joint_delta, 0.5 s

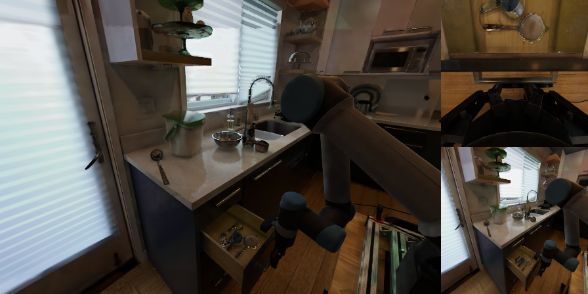R joints -191 -30 137 -198 -89 -11, 384 64 -234, 4 0 -100, -1 -100 0, 64. Camera 238 585 432, 62 -69 -37, -74 -67 2

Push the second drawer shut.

R506510468475507507501
